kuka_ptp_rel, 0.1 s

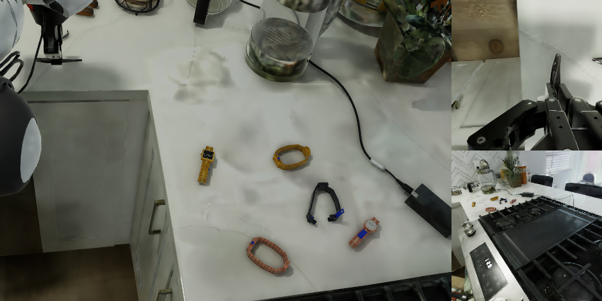R joints 41 35 -1 -76 -3 114 81, 571 462 60, 5 -3 -100, 65 76 1, 9. Camera 75 -217 869, 56 28 -78, 64 -74 20

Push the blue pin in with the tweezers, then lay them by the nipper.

PTP_REL {A1 0.05, A2 -0.04, A3 0.07, A4 -0.17, A5 0.03, A6 0.38, A7 0.00}
GRIP(0.1)
